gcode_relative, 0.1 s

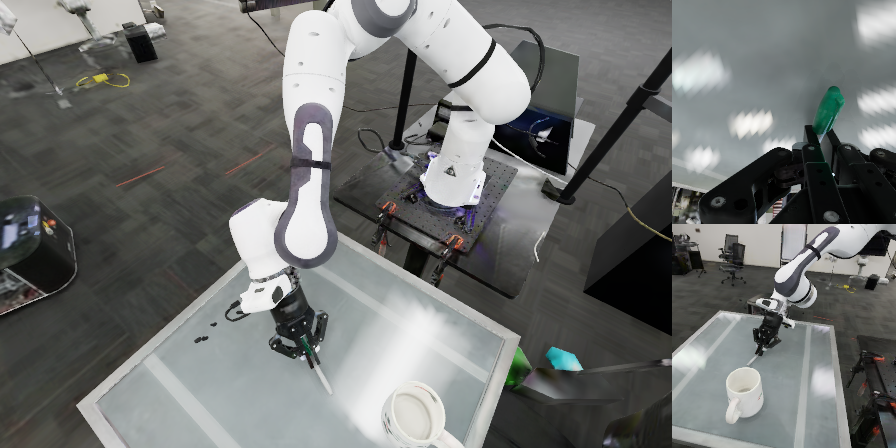R 627 -12 15, 23 61 -76, -94 35 -1, 11. Camera 756 150 686, -51 -40 -76, -61 79 0

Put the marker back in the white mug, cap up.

G91 G1 X-0.4 Y0.2 Z3.7 A0.0 B0.0 C0.0 S0.5
